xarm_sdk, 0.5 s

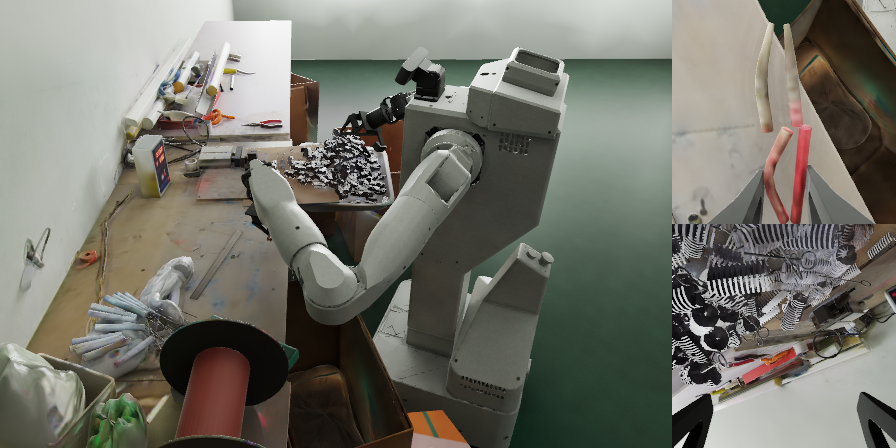R 398 -218 158, 81 1 -58, 28 87 40, 90. L 442 281 65, -3 -23 -97, -100 8 1, 26. Camera -223 1478 1021, 30 -77 -56, -93 -37 0
right.set_servo_cartesian([398.0, -217.9, 157.8, 145.8, 45.1, 136.6])
right.set_gripper_position(846)
left.set_servo_cartesian([442.0, 281.1, 65.2, 179.6, -13.3, -94.8])
left.set_gripper_position(244)

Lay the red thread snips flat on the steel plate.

right.set_servo_cartesian([399.0, -218.2, 159.8, 145.9, 45.1, 136.7])
right.set_gripper_position(844)
left.set_servo_cartesian([488.9, 248.2, 77.6, 180.9, -18.0, -106.2])
left.set_gripper_position(85)
